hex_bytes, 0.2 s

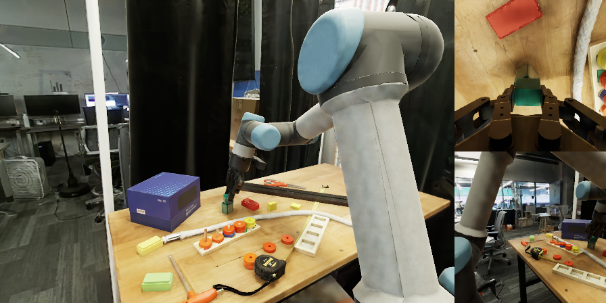R 3 373 803, -30 95 -8, 24 0 -97, 32. Camera 441, 0 25 97, 100 1 0

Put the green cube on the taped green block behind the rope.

7EF7FD78080080080028D
